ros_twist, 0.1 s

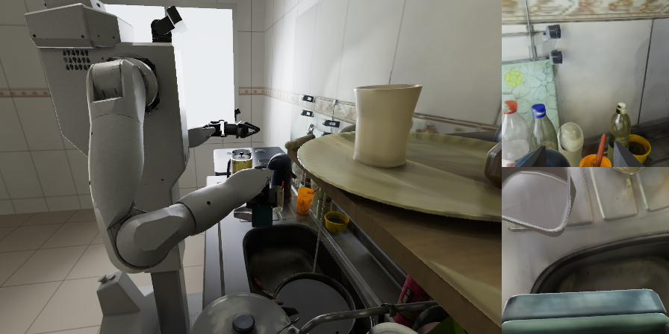R 429 -81 286, 14 54 -83, 98 -19 3, 74. L 448 185 551, 95 -31 1, -31 -95 -1, 43. Camera 260 -955 784, 13 93 -34, 99 -14 0

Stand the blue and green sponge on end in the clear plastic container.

right_twist: {linear: {x: -0.111, y: 0.050, z: 0.021}, angular: {x: 0.34, y: 0.01, z: -0.10}}
right_gripper: {position: 0.068}
left_twist: {linear: {x: 0.000, y: 0.000, z: 0.000}, angular: {x: 0.00, y: 0.00, z: 0.00}}
left_gripper: {position: 0.044}
